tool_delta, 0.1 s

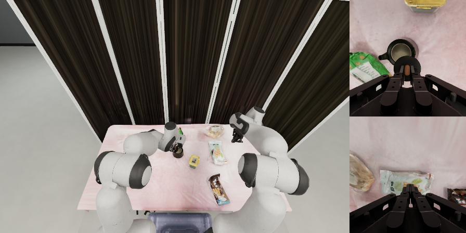R 442 952 641, -19 98 -1, 7 1 -100, 1. L -4 1028 626, 7 99 13, -26 15 -95, 11. Camera 1153, 0 73 68, 100 0 0

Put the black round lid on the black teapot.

R500500500500500500499 L517480501499499500489
